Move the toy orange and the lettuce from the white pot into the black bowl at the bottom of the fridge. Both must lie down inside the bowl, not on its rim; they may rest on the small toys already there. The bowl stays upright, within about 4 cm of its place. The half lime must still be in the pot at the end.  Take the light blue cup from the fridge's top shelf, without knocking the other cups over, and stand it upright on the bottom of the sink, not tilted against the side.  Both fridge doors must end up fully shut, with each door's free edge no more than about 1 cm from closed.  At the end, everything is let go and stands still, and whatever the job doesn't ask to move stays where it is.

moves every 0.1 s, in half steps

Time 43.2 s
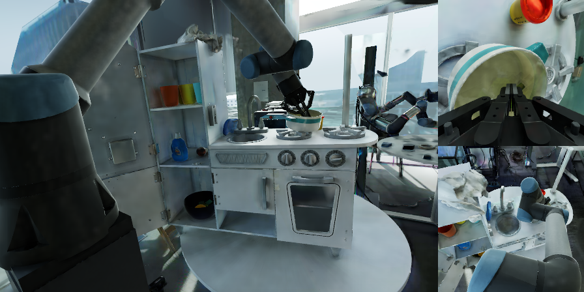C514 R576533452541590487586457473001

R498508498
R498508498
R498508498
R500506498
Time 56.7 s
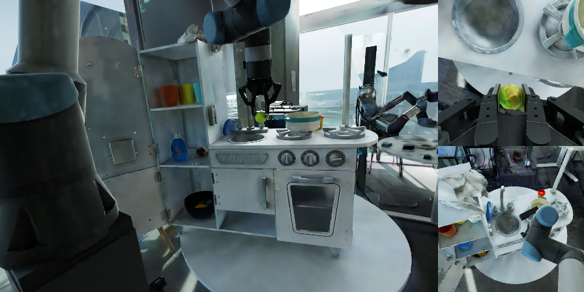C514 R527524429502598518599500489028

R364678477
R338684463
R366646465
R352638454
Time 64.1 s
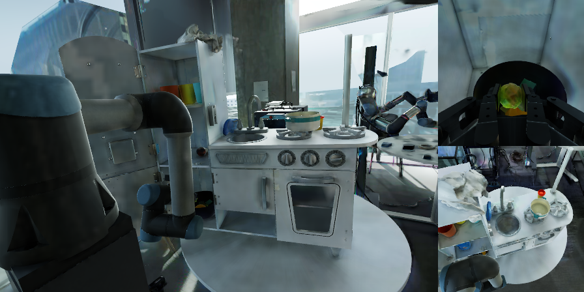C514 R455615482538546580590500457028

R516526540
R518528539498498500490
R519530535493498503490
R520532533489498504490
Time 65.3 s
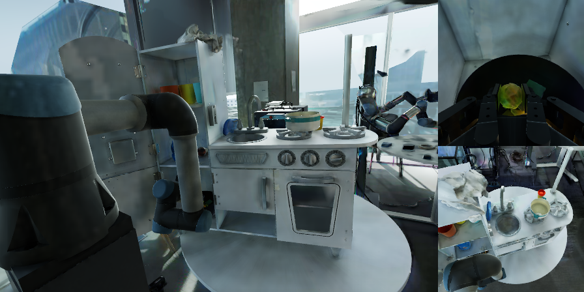C514 R460625493534557575591500459028

R507498508498500502514
R505496505500500500514
R503496505500500500514
R503496503500500500511
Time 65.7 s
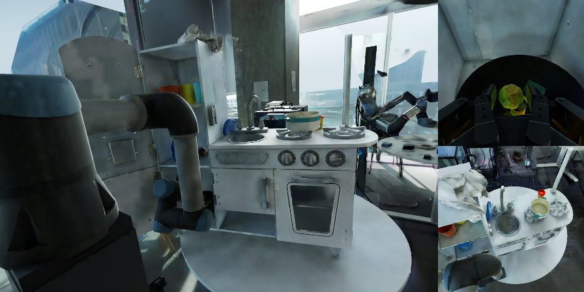C514 R461625493534558575591500459041

R503496503
hold
hold
hold
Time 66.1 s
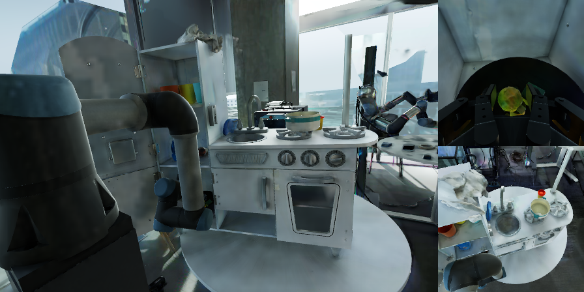C514 R461624494534557575591500459041

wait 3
R495488476509504496500
R494472454518508492500
R486458430522506491500
R478448409523502489500
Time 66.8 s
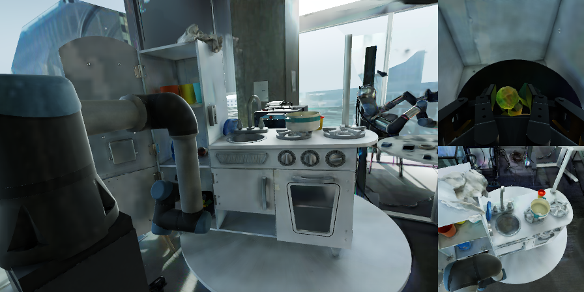C514 R461621490537552577590500457041

R469436385516498493500
R463426367507494497500
R459416350487494505500
R468432383484496507500
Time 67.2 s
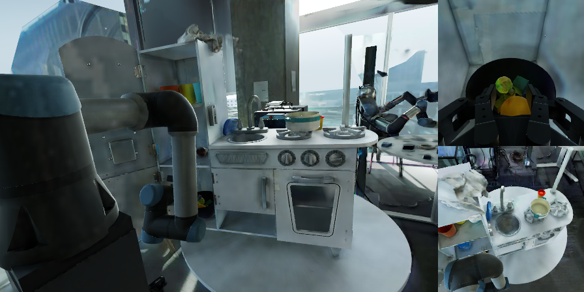C514 R457613475536549579591500459041

R465426376471498512500
R463424376464500517500
R459420368459500520500
R464428384466500515500
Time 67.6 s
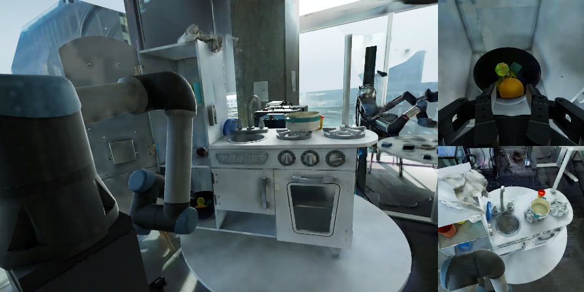C514 R453604461533561572591500459041

R468440403477500511500
R479458434486500507500
R486474460493500503500
R492486480
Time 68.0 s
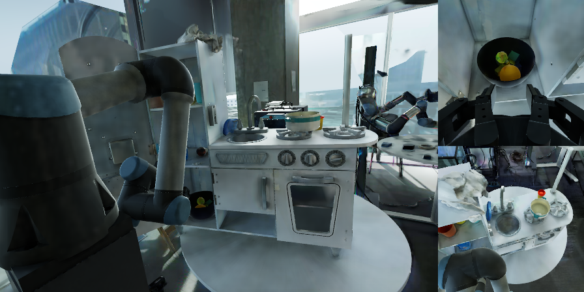C514 R450598452530568567591500459041

R496492491
R499496496
hold
hold
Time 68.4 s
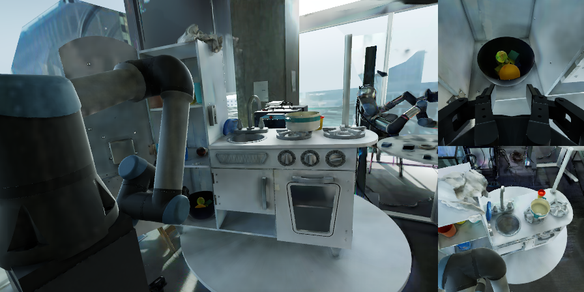C514 R449598451530568567591500459041

hold
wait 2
R500488498496488489480
R499476496492478478480
R500458492488466469480
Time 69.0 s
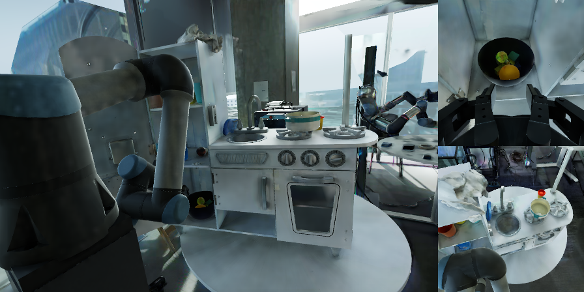C514 R449597451530568567592497461041

R501442488486460460490
R501430486483456457492
R501424484483454455500
R502420482483454453500
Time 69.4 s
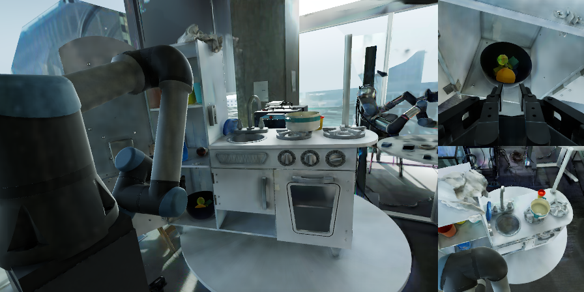C514 R449589449530567568595477480021

R502418482483454453500
R502416482484454452500
R501416484484454452500
R503416484484454452500
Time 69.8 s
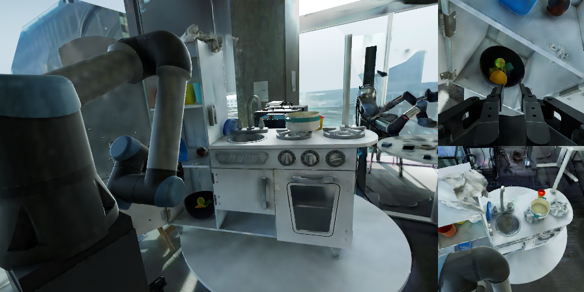C514 R449579447530566569591458501021

R503416484484454452500
R503416486484456452500
R503416486482456451500
R503416488482456451500
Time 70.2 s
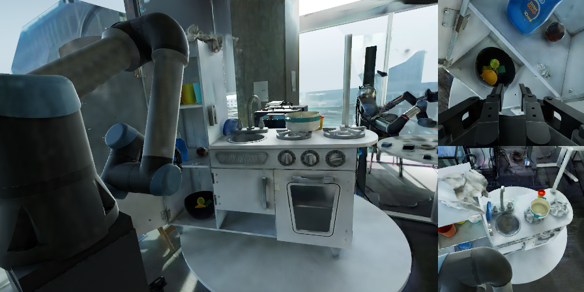C514 R450570445530564570580443518021

R504418489482456451500
R504418489482456451500
R504418489482456451500
R504418489484456452500
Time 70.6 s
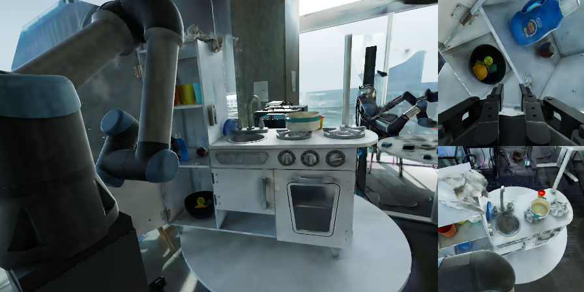C514 R450558444530563571559429538021

R504418491484456452500
R506418493484456452500
R506418493482456451500
R507418495482456451500
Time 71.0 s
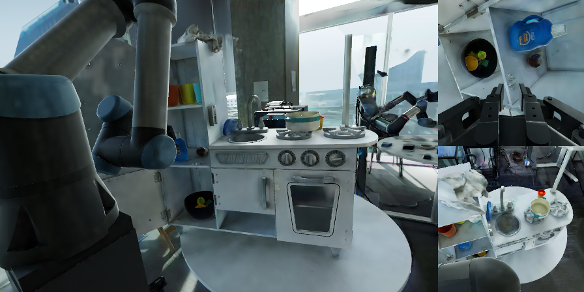C514 R451548443530562573536422552021

R507418495482456449500
R507418497482456449500
R508418500482456449500
R508418502482458449500
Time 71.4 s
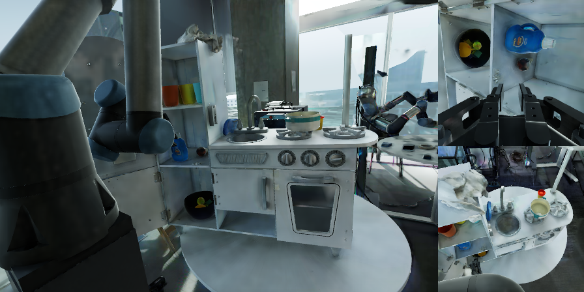C514 R451539443530561574512421561021

R510418502482458449500
R509418504484458450500
R509418504484458450500
R511418506484458450500
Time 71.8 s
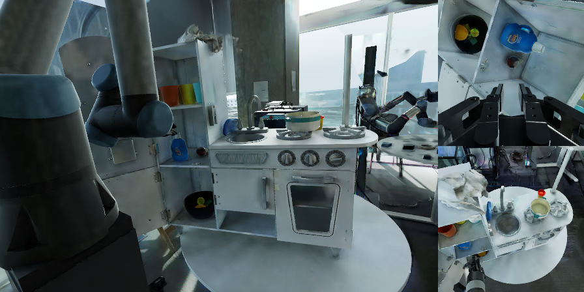C514 R452528443529560575481427566021

R510418508482458449500
R512418511482458449500
R512418513483458447500
R515418516483460447500
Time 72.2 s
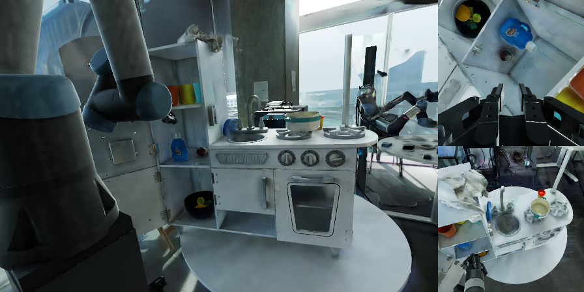C514 R453519444529559575458437565021

R515416517485460448500
R516416522485460448500
R517414524485460448500
R519414527485460448500
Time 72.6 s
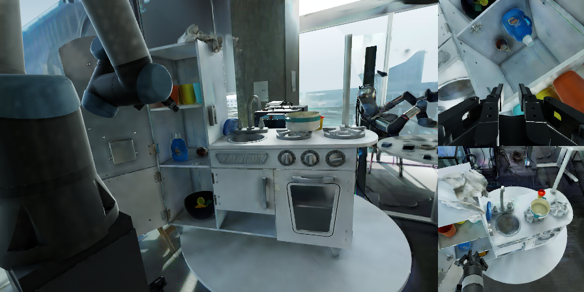C514 R455508446529557577432456559021

R518414528485460448500
R520414531483460447500
R520414531483460445500
R521412535483460445500
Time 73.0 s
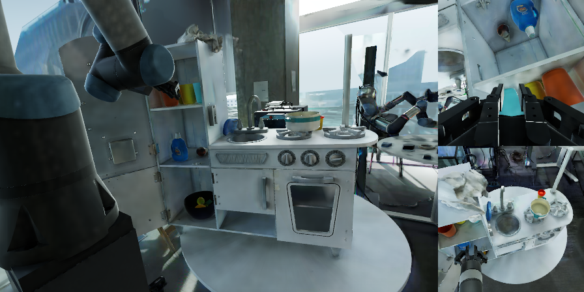C514 R457498450529556577416476548021

R523412536485460446500
R522412540485460448500
R524414542485462448500
R521426537488472461500
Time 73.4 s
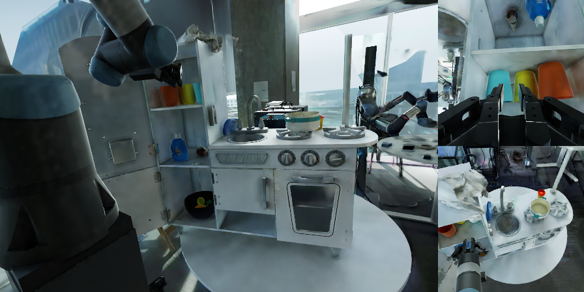C514 R459488454528555578406499534021

R520438533492480472500
R513456523495490485500
R509472516498494491500
R506482509
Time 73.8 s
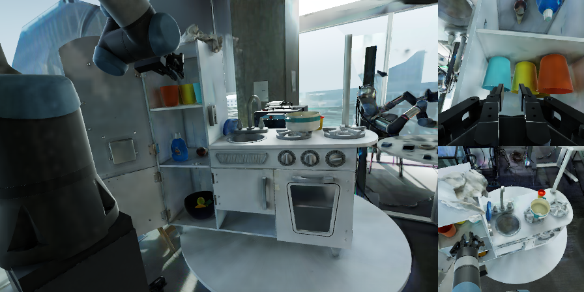C514 R461483457528555579404509528021

R505490507
R503494505
R503496505
R502496502
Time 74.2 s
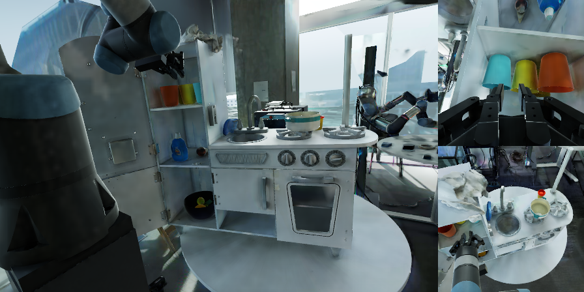C514 R461482457528555579404509528021

hold
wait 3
R506502511
R509502522
R513502534
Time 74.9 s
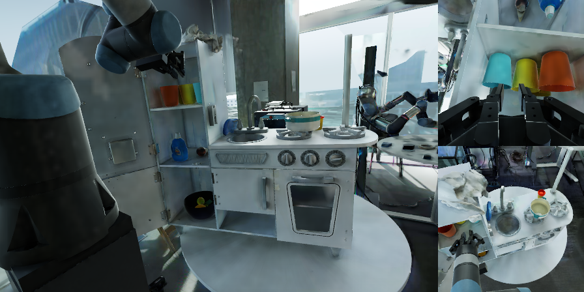C514 R462482458528555579404509528021

R516504540500498498500
R517504545
R517504547
R515504544500498498500
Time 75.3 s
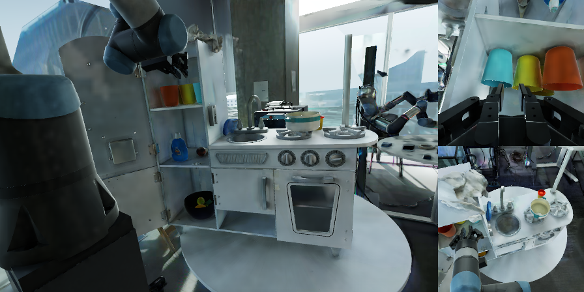C514 R464482463528554579404510527021

R515504544500496498500
R515504544
R517504547501496496500
R517506547
